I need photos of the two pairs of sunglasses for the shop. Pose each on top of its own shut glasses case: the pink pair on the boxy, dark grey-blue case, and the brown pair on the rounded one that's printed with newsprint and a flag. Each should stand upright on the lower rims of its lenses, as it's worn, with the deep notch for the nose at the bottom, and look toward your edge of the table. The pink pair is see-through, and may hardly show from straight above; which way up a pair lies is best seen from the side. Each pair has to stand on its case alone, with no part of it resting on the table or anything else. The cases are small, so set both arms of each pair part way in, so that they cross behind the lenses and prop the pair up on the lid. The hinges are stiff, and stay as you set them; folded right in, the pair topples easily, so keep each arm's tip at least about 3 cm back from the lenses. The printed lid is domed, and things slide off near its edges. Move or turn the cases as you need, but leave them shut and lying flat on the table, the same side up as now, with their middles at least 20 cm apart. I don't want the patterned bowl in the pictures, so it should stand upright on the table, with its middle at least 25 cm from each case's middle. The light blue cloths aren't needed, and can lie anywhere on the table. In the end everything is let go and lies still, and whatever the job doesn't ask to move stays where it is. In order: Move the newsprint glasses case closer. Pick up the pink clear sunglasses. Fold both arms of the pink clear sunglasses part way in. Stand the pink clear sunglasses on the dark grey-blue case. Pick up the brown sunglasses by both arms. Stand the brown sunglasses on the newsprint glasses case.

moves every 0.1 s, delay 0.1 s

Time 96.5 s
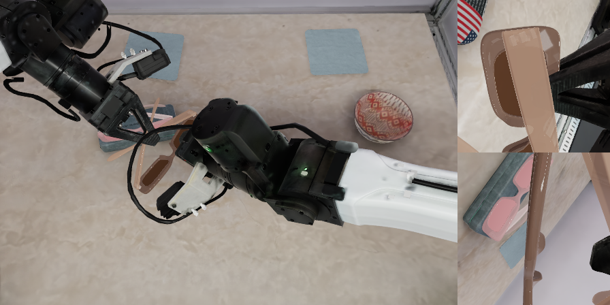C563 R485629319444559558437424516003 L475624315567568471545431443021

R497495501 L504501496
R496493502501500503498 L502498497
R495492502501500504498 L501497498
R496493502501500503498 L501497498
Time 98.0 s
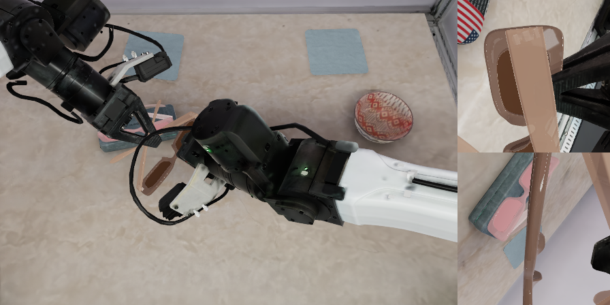C563 R485629319444560557436425516003 L475625315567568472546431444021

R498495501 L501499498
R497495501 L501499498
R497495501 L501499498
R498496501 L501499498
R498496501 L501499499
R498496501 L501499499
R498496501
R498496501 L501499499
R498496501 L501499499
R498496501 L502500498
R498496500 L503501498
R498496501 L504502497
R498496501 L504502497
R498496501 L504503497
R498496501 L505502498
R498496501 L505502498
R498496501 L505502498
R498497501 L505502498
R498496501 L504502498
R499497501 L504503498
R499497501 L504502498
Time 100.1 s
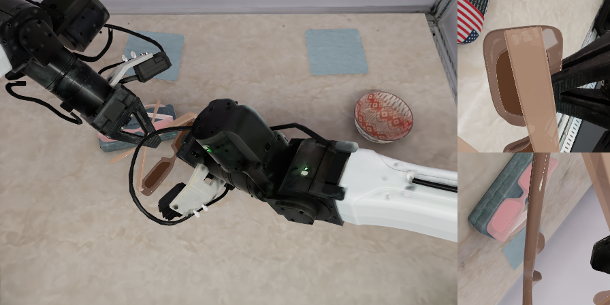C563 R485629319444560557436425516003 L475625315567568472546432444021

R499497502 L504502498
R499496502 L504502498
R499497501 L504502498
R498497501 L503502498
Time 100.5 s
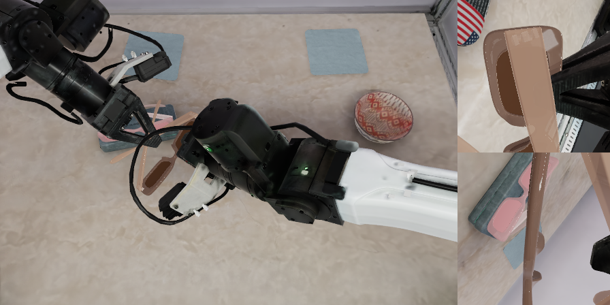C563 R485629319444560557436425516003 L476625315568568472546432443021

R498497501 L503502497
R498497501 L503502497
R498497501 L503502497
R498497500 L503502497
R498497500 L503502497
R498497500 L503502497
R498497500 L503502497
R498497500 L503502497
R498497500 L503502497
R498496500 L503502497
R498497500 L503502497
R498497500 L503502497
R498497500 L503502497
R498497500 L503502497
R498497500 L503502497
R498497500 L503502497
R498497500 L502502497
R498497500 L503502497
R498496500 L503502497
R498497500 L503502497
R498497500 L503502497
R498497500 L503502497
R498497500 L503502497
R498497500 L503502497
R498497500 L502502497
R498497500 L502502497
R498497500 L503502497
R498497500 L503502497
R498497500 L502502497
R498497500 L502502497
R498497500 L503502497
R498497500 L503502497499501500514
R498497500 L503502497499501500512
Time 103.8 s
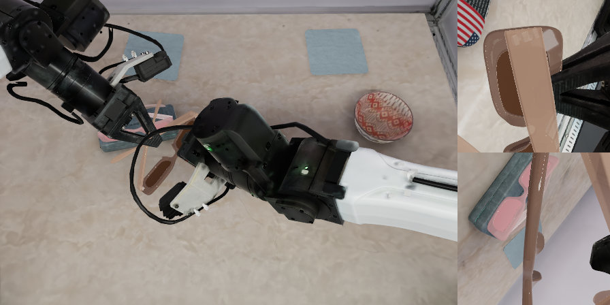C563 R485629319443559558437424516003 L476625315568568472545431443024

L500502497498500501508
R506507499498501496498 L492504503498497503500
R509512499497501493498 L491504504498497504500
R509512499497501493498 L491504504498497504500
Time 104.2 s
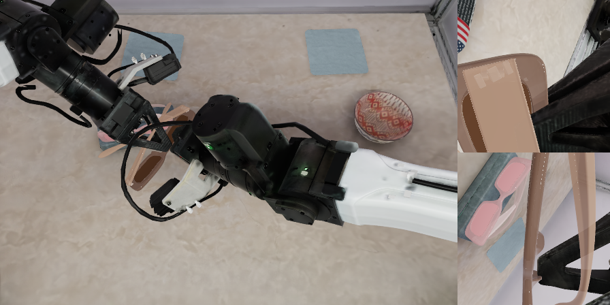C563 R482626319439554558442420513003 L479625314569566471542431441033

R509511499498501494498 L488500506498497504500
R508511499498501494498 L485496508498497503500
R507509499499501495498 L483491510499498503500
R505506500499501497498 L483486514
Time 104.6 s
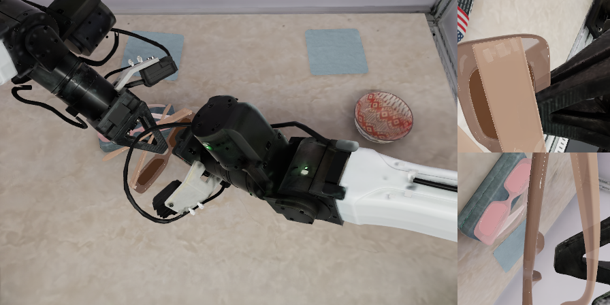C563 R484627319441558557439423515003 L476624313568566469544429445033

R503504500 L484485515503500501500
R502504499 L485487514504501501500
R501503499 L488491512503501501500
R500502499 L489493511503501501500
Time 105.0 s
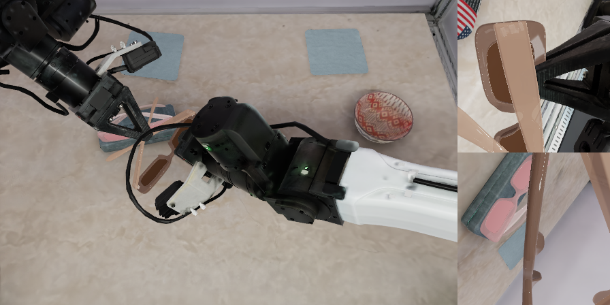C563 R485628319443559558437424516003 L472618315569566470545429446033

L493498510503501501500
R498499499 L494503510503501502500
R498498500 L495506510503501502500
R498499500 L496506511503501502500
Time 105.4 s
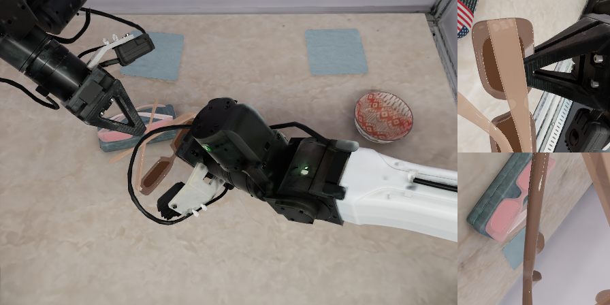C563 R485629318444560557437424516003 L471617315569566469544429445033

R498499500 L497505511503500502500
R498499500 L497505511503500502500
R498499501 L497505510503500502500
R499499501 L497505507503500502500
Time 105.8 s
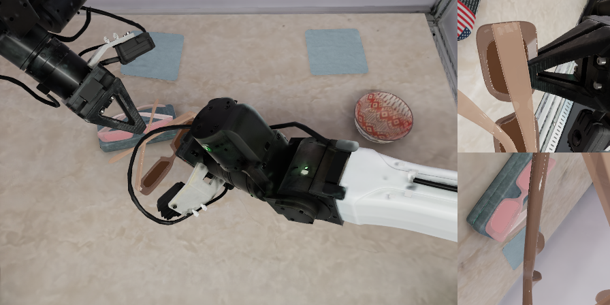C563 R485629319443559557437424516003 L471617317569565470543429445033

L497504504502500503500
L498503502502500503500
L498502501
L499502500
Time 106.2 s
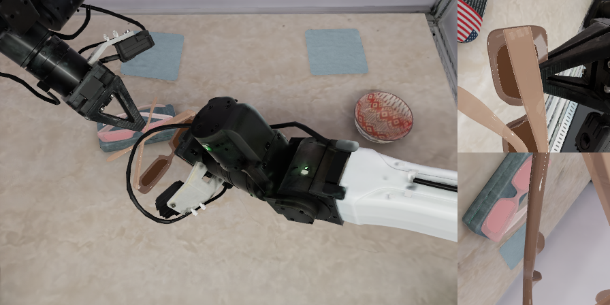C563 R484628319443558558438423516003 L470618318568567471544430443033

R500502499
R501502499
R501502499
R501502500
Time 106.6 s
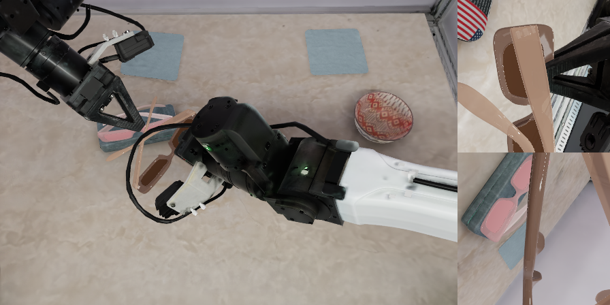C563 R485628319443558558438423516003 L470618318567568471545431443033

hold
hold
hold
L500500499499500499475
L500500500499500499475
